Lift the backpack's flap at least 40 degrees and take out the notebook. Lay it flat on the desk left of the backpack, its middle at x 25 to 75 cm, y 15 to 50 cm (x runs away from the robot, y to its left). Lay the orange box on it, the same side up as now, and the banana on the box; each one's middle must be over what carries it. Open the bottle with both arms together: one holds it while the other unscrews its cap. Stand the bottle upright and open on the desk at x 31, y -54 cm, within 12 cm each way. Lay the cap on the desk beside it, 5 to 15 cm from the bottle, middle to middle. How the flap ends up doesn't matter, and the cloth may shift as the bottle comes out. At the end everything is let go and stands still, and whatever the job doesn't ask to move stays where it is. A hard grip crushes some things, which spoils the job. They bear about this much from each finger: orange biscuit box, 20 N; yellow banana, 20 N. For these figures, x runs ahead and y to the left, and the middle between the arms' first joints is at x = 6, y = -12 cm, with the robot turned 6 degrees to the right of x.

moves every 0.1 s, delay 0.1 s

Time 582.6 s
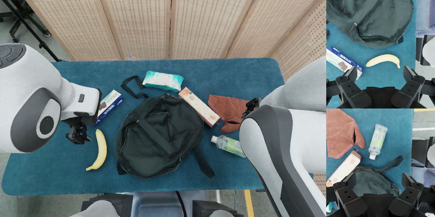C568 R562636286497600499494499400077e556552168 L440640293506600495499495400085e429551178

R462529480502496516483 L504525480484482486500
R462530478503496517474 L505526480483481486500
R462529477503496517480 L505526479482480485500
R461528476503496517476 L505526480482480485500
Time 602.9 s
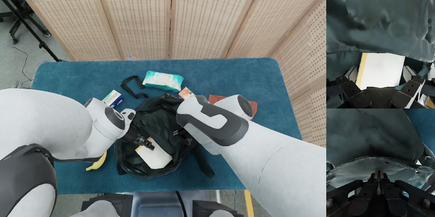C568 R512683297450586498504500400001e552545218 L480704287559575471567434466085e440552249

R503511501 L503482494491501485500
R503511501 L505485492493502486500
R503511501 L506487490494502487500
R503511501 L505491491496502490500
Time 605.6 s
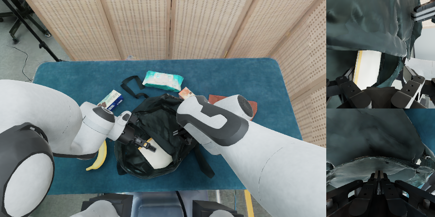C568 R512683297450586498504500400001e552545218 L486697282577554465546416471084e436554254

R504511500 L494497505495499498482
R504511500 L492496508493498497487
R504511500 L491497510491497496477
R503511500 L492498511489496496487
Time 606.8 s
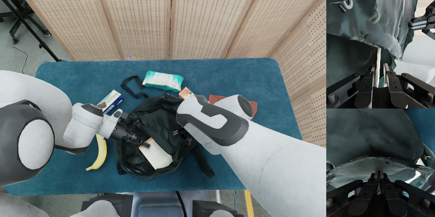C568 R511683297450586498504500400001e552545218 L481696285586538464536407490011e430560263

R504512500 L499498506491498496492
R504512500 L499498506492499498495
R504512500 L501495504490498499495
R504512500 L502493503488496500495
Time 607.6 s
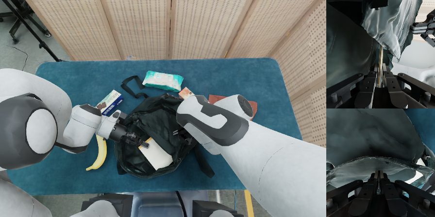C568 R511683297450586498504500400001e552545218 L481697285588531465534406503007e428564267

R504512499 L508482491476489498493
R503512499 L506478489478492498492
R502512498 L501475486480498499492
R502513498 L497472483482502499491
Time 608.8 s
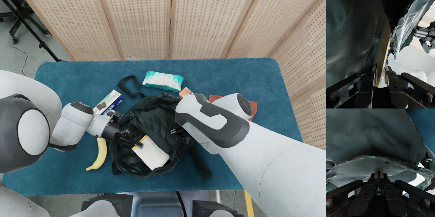C568 R509680298448585499505501400001e552545217 L474691284588527461540413528012e426562264

R521525498499502495499 L452448468480507501490
R527528499499502493499 L448446468482507501490
R535531500499503491499 L457452470484506500490
R542534502500503490499 L453450469486507500490
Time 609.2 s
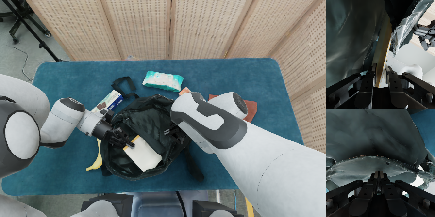C568 R501677296443582496508500400001e551545216 L465684282585527454544417534013e424559260

R547536502500504489499 L448447469487508500490
R551538503500505489499 L452451469488507500490
R557541504501506487499e503504521 L447448469489507499490
R569548507502507484499e503504523 L450450473492506500490
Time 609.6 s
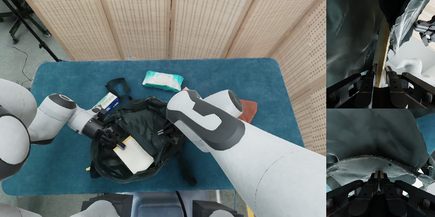C568 R494673295439579493511499401001e551544215 L456678279582526449547418534011e423557257

R577554506501508483499 L451454479498508498490
R581557504501508482499 L500500500500500500500
R583558503500508481499 L500500500500500500504
R587562502500508480499 L509507502
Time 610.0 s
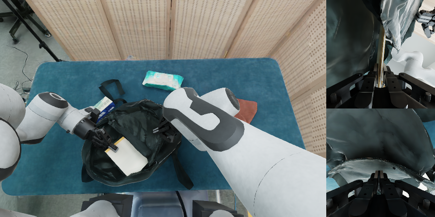C568 R490670296436577494511501401001e551544215 L452675277581526447547417530007e422556254

R590565500500508479499 L506504502
R585561496498507482499e504504525 L505504503
R580556495498506482499e504504523 L503501506
R574552491496505485499 L503501506
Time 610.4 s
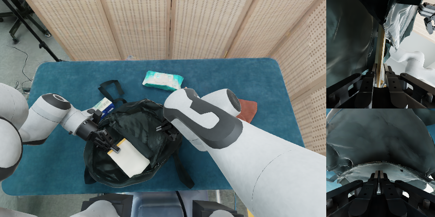C568 R493672299439579498508503400001e551545216 L453676276580526446547417530013e422556255

R581556491497505482499e504503521 L502500507
R579554488495506484499 L502500507
R568546489496504486499 L496496507498497500500
R561544488497502486499 L491493506498496500500
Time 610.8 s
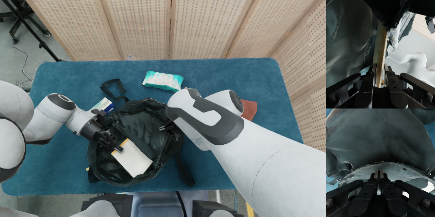C568 R497675300441581499506503400001e551545217 L456678277580527446548417528013e423556256

R559543487497502486499 L489492506498496500500
R558543487497502486499 L489492506498496500500
R558543487497502487499 L489492506498496500500
R558543488497502487499 L489492506498496500487
R558543487497502487499 L489492506498496500487
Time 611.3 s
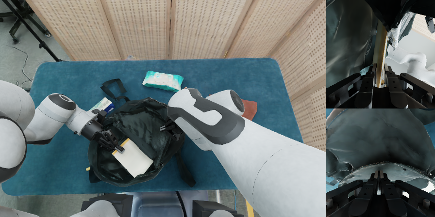C568 R498675300441581499506503400001e551545217 L457678277580527446548417528012e423556256

R558543487497502487499 L489492506498496500489
R558543486497502487499 L488492507498496500490
R557544486497502487499 L488492507498496500490
R557544486497502487499 L488492507498496500490
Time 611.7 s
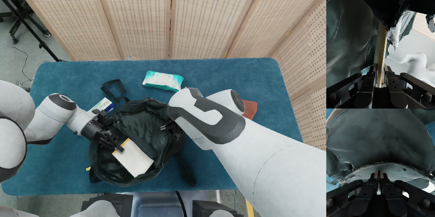C568 R498675300441581499505503400001e551545217 L457678276579527446547417528010e423556256

R557543486497502487499 L488492507498496501490
R557543486497502487499 L488492507498496501490
R557543486497502487499 L488492507498496501490
R557543486497502487499 L488492507498496501490
R557543486497502487499 L488492507498496501490
R557543486497502487499 L488492507498496501490
R557543486497502487499 L488492507498496501490
R500500500500500500499 L500500500500500500490
hold
R500500499
R502502496 L500499500498499501492
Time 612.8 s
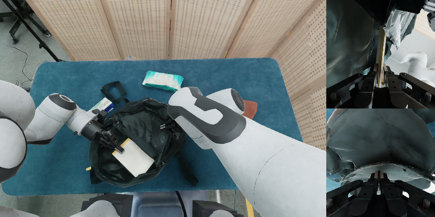C568 R498674301441580500505504400001e551545217 L457678277579527446547416526008e423556256

R503502494 L500499500498499501493
R503503492 L501498499498499501493
R503503492
R503503492 L501498499
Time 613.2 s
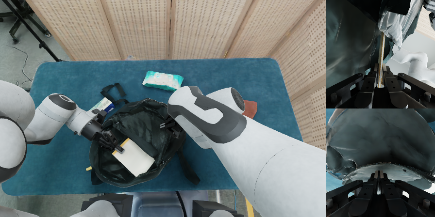C568 R497673302440580501505505400001e551545217 L456679277579527446547416526006e423556256

R505502493 L503498500
R507501493497500499499 L505498501
R512499494495499499499 L511498503499500500494
R517497494493499499499 L516498506500501499494
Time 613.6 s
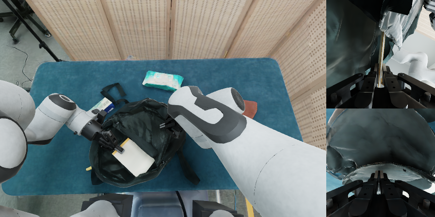C568 R497673302440580500505504400001e551545217 L457679277579527446547416526006e423556256

R521494496492499499499 L520498508501501499494
R522491498491499499499 L522499510502501499494
R521490499492499499499 L521501511504501498494
R519490500492500498499 L521503513506501498495
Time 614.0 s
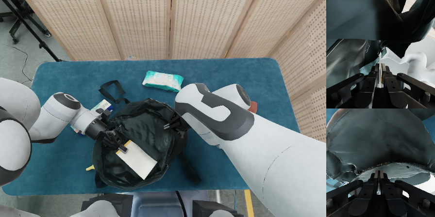C568 R502673301440580495507499400001e552545217 L461678277579526444547416526005e425556256

R517493498494500497499 L521508514508501497495
R516497495495500496499 L521513515510502496495
R515500492496500496499 L520517515512502494495
R515502490496501495499 L520520515514502493495
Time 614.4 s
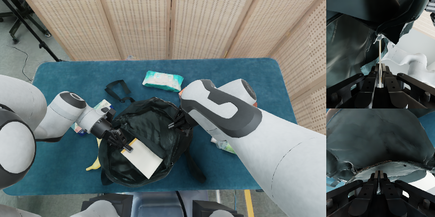C568 R506673301442581492507496400001e553545218 L466679278578527444546415524005e426557257

R515504488497501495499 L518522514514502493495
R516506486498501494499 L517524514514502493495
R516507486500502493499 L516524514514502492495
R515507487501502493499 L516525514514502492495
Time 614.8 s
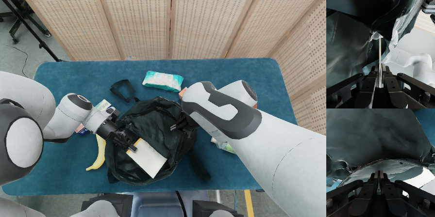C568 R508674300443582491507494400001e553545218 L469683278579528445543412518005e427558260

R513506487502502493499 L514524514513502493495
R510505486503501493499 L513523514513502493496
R507503487503501493499 L511521514512502494496
R505501488503500494499 L510520514512502494496
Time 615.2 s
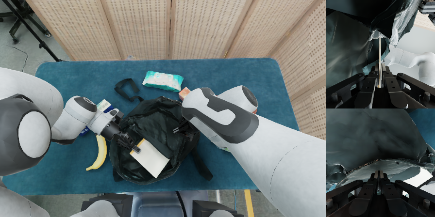C568 R512678298447585493505495400001e553545217 L472689279579528446539409510005e427562264

R503500489503501495499 L508517513511501495496
R502499491503501496499 L507515513510501495496
R502503492503501497499 L506512513510501496496
R502505494502501498499 L506511513509501497496
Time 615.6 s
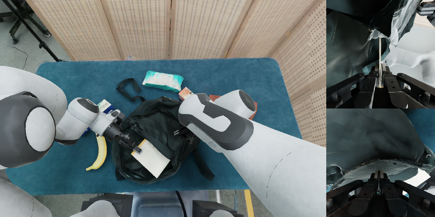C568 R512680296450586494505496400001e553545216 L473692279580527446537407507005e427564267

R502504495 L505510513509501497496
R503506496 L505510513509501497496
R502507497 L505510513509501497496
R503510497 L505510513509501497496
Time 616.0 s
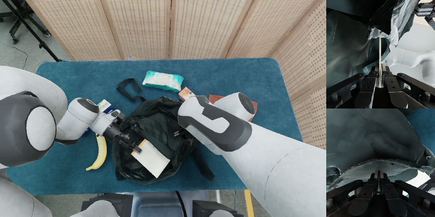C568 R512681295450587495505497400001e552545216 L473692279580527446536407507005e427564267

R503512497 L505510512508500498495
R503513496 L505509510507500499495
R502515495 L504507508505499499494
R502514495 L504506508505499500494
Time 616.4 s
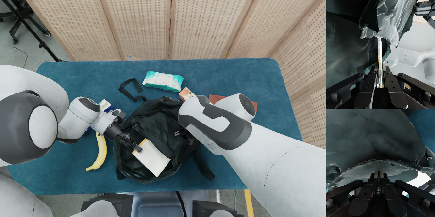C568 R513682296450587497504499400001e552545217 L473693280579527446534406503006e427565268

R502513495 L503505508504499500494
R502513495 L503505508504499500494
R502513495 L503504508504499500494
R502513495 L503504507504499500494
R502513495 L503504507504499500494
R502513495 L503504507504499500494
R502513495 L503504507504499500494
R502513495 L503503506502498501494
R502513495 L503502506500497501494
R502513495 L502500504497496501494
R502513495 L502498502494495501494
R502512495 L501496500491494502494
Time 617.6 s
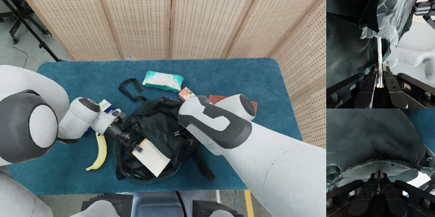C568 R513682296450587497504499400001e552545217 L473694280580527446534406503006e427565268

R502512495 L501494498489493502494
R502513495 L500492496488493502495
R502513495 L499489494487493501495
R502513495 L498487492485493501495
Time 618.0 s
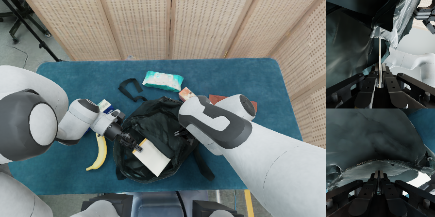C568 R513682296450586497504499400001e552545217 L474694280582525448535407509005e426566269

R502513495 L497486490484493501495
R502513495 L495485489484493501495
R502513495 L494485488484494502495
R502513495 L492484487484495502495
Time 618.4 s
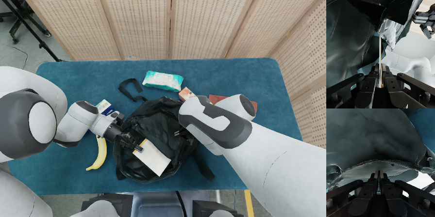C568 R513682296450586497504499400001e552545217 L474692280585520451534408520005e425567270

R502513495 L490483486484497502495
R502513495 L487482485484498503495
R502513495 L485481484484500503495
R503513495 L483480483484501504495
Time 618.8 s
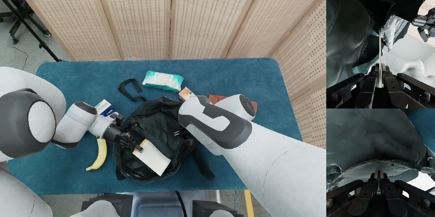C568 R512682296450586497504499400001e552545217 L474691279586517452534410528005e425567270

R504514495 L481479482484502504495
R504514495 L479479481484504504495
R505514495 L478478480484505505495
R505514495 L478479482486506505496
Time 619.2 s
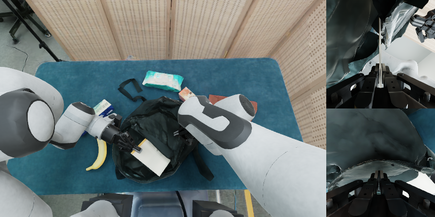C568 R512682296449586497504499400001e552545217 L473688278586513451534414537005e424567269

R505514495 L479480486489505504496
R505514495 L478481488491504504496
R505514495 L478481489492504503496
R505514495 L479480490492503502496
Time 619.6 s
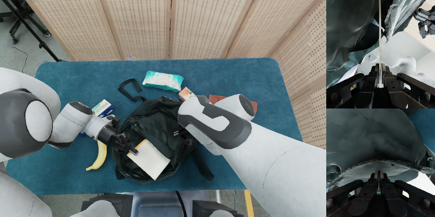C568 R512682296449586497504499400001e552545217 L469686275584512448537417541005e424566269

R505514495 L480479490492503502496
R505514495 L481480490492504502496
R505514495 L481480490493504502496
R505514495 L482481490493504502496
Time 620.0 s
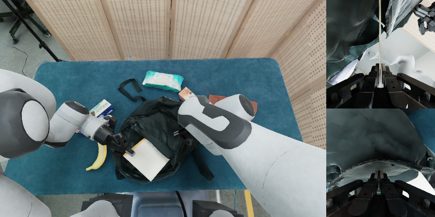C568 R512682296449586497504499400001e552545217 L466684274584510446538418543005e423566268

R505514495 L483482491493503503496
R505514495 L486483491494503503496
R505514495 L488485492494503502496
R505514495 L489485492495502502496
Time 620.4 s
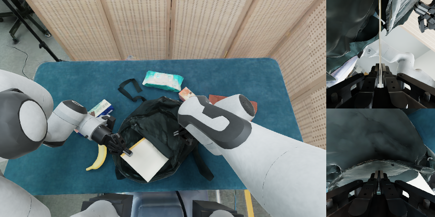C568 R512682296449586497504499400001e552545217 L464682274583510445538419544005e422565267

R505514495 L490486492495502502496
R505514495 L490487491495502502496
R505514495 L492489493496502502496
R505514495 L495492495497501501496
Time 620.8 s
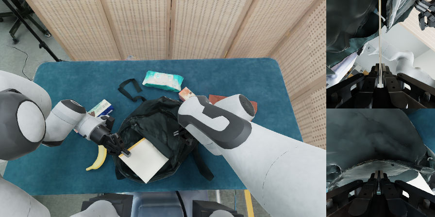C568 R512682296449586497504499400001e552545217 L463680273582509444540420545005e422565267

R505514495 L498495496
R505514495 L500499496
R505514495 L501501497
R505514495 L502501498
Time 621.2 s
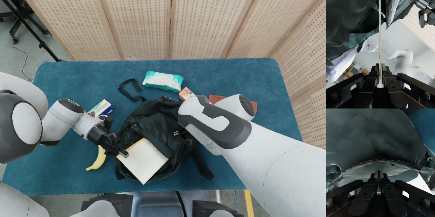C568 R512682296449586497504499400001e552545217 L461678272582508443541422547005e422563265

R505514495 L501501499
R505514495
R505514495
R505514495 L501502501
R505514495 L501502501
R505514495 L501502501
R505514495
R505514495 L501502501
R505514495
R505514495
R505514495
R505514495
R505514495
R505514495
R505514495
R505514495
R505514495
R505514495
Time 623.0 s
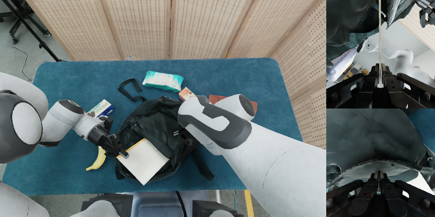C568 R512682296449586497504499400001e552545217 L462679272582508443541422547005e422563265

R506514495 L498499500
R506514496 L496497500500500500496
R507515498 L489493499501501501496
R508515500 L483489498502502501496
R509515502 L476485496502503501496
R510515504 L471481495503504501496
R511515506 L466475494503505500496
R512515507 L463472494504506500496
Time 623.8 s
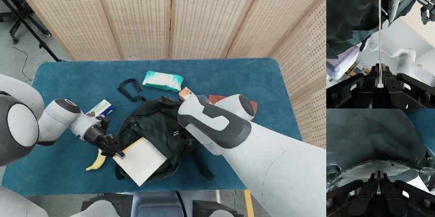C568 R512682296449586497504499400001e552545217 L457677271580511441543421544005e421562263

R513515509 L458468494506507499496
R514515511 L455466494507507499496
R515516512 L453465494508508498496
R515516512 L452464494509508497496
